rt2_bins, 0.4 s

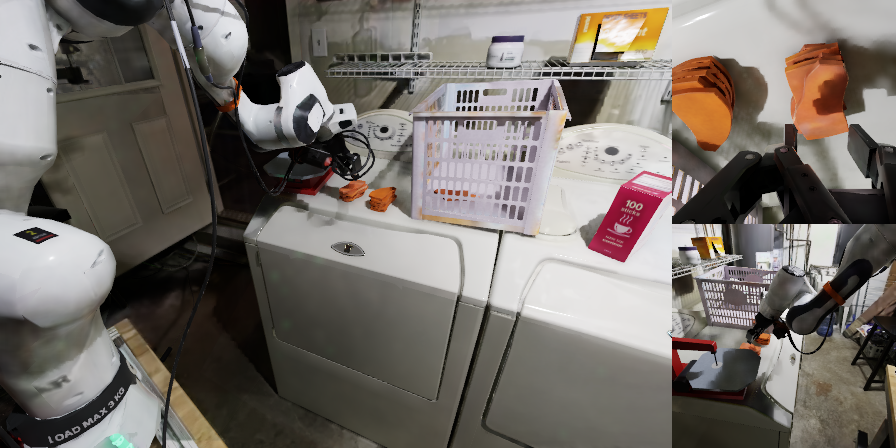R 719 113 75, 51 -4 -86, 6 100 -1, 43. Camera 44 -455 449, 62 58 -52, 67 -75 -4

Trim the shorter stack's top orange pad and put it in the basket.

0 128 128 128 129 127 130 128
